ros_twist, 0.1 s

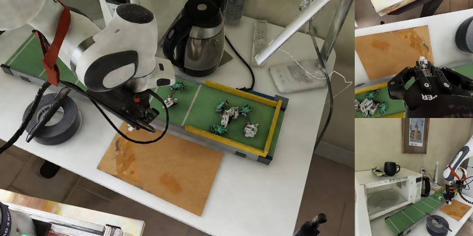R 348 -202 91, -11 8 -99, 37 93 4, 31. Camera -52 -413 818, 51 12 -85, 23 -97 0

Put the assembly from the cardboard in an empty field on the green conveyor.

twist: {linear: {x: 0.135, y: 0.052, z: 0.018}, angular: {x: 0.12, y: -0.01, z: -0.17}}
gripper: {position: 0.000}
